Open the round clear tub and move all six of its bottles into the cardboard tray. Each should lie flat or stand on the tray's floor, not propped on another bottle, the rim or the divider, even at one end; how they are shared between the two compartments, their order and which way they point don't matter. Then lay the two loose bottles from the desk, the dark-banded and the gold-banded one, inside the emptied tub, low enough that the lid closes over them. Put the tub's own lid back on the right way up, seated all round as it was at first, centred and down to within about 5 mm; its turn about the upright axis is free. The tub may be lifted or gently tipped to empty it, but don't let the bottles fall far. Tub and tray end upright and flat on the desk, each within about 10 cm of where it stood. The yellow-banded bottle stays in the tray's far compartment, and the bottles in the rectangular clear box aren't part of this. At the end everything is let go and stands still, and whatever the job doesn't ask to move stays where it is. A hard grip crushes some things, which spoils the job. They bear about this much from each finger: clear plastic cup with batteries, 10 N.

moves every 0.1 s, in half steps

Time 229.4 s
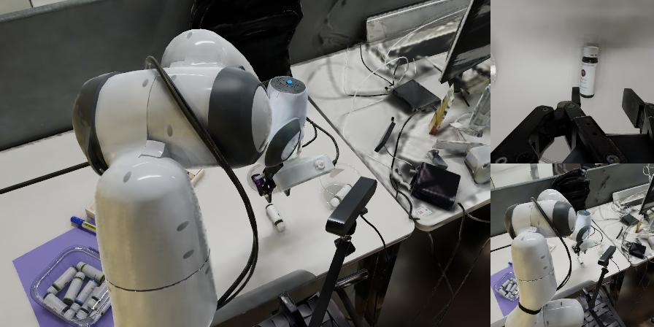C549 R522726419500600498410499457044e481585340

R509614512504516501500
R507624512504516501500
R507600514504512501500
R505572515504508501500
R504540516504506501500
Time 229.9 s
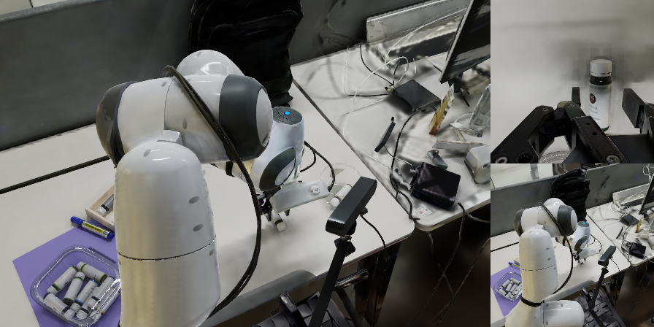C549 R523745419501600497407500464044e482595350

R501518515505504502500
R498506513507502502500
R498500511507502502500
R498500507507502502500
R497500503505502502500
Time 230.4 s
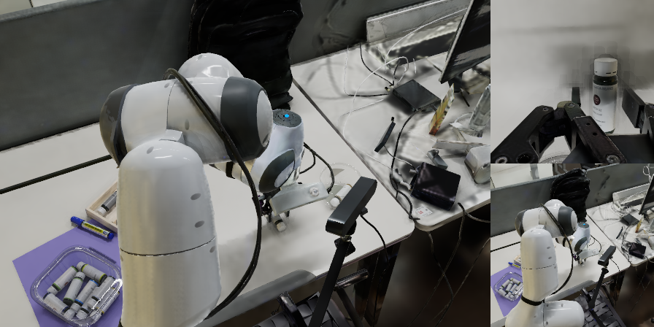C549 R523747420501600497407500464044e482597352

R497500499505502502500
R497498497505502502500
R497498497505502502500
R497498497505502502500
R495498498
R495498498
R497498497504500501468
R498498494503498501468
R498498494502498499469
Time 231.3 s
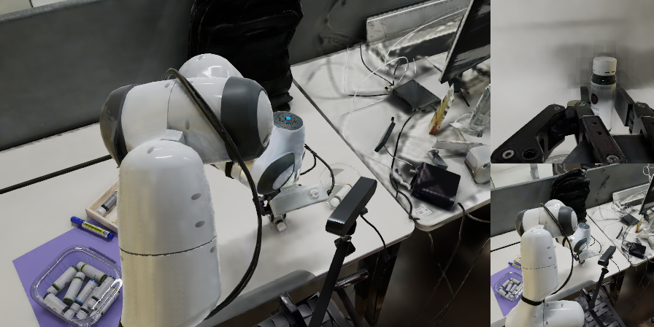C549 R523748420500600500406500465026e482597352

R499496496500500500484
R499496496500500500489
R499496496500500500489
R499496496500500500489
R499496496
R499496496
R497496497
R497496497
R497496497
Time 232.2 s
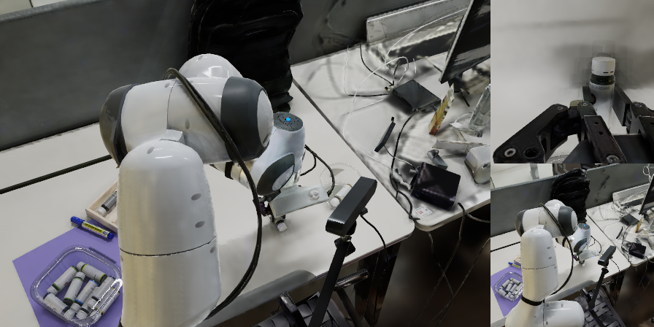C549 R523748420500600500406500465023e482597352

R497496499
R498496501
R498496501
R497496503
R497496503
R499496503
hold
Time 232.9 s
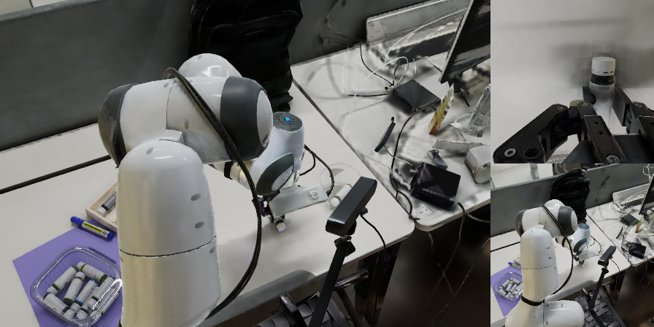C549 R523747419500600500406500465023e482596351

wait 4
R502488499
R502474499
R504438499500502500490
R504404501500504500490
R525384510501520502490
